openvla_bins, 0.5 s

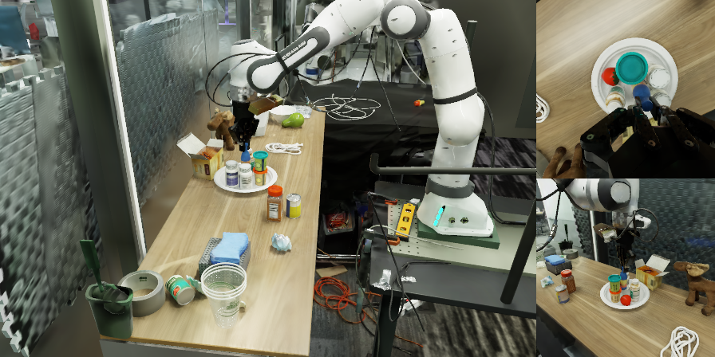R -78 -105 1526, -1 89 45, -59 36 -72, 15. Camera 769, 0 -88 -48

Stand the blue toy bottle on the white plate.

131 139 133 128 128 128 0
